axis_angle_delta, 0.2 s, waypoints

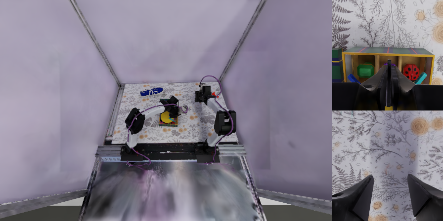R 442 -282 115, 70 4 -71, 5 -100 0, 50. L 276 -63 83, -1 -58 -81, -100 3 -2, 4. Camera -169 10 958, 50 2 -86, 0 -100 -2

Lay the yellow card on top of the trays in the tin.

right rotation: 0.17 0.91 -0.38 0.1
left position: 0.2 0.2 -0.2; rotation: 0.31 0.28 0.91 0.8; gripper: 0.0
